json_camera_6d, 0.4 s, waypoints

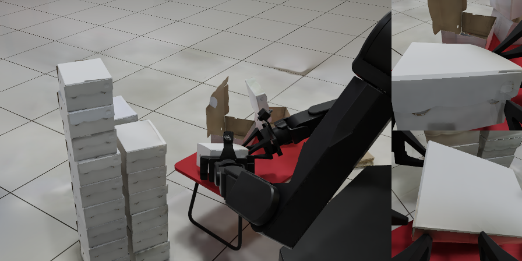R 151 62 1471, -90 43 4, -19 -48 86, 44. L 85 91 1415, -2 -17 99, 100 -1 1, 100. Camera 871, -1 -87 -49
{"right": {"position": [0.151, 0.062, 1.471], "rotation": [-0.389, -0.763, -0.515, -0.188, -0.482, 0.856], "gripper": 0.044}, "left": {"position": [0.085, 0.091, 1.415], "rotation": [-0.007, -0.986, -0.166, 1.000, -0.010, 0.014], "gripper": 0.100}}

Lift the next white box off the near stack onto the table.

{"right": {"position": [0.148, 0.071, 1.467], "rotation": [-0.381, -0.772, -0.508, -0.196, -0.470, 0.861], "gripper": 0.044}, "left": {"position": [0.096, 0.105, 1.423], "rotation": [-0.015, -0.988, -0.153, 1.000, -0.015, -0.005], "gripper": 0.100}}
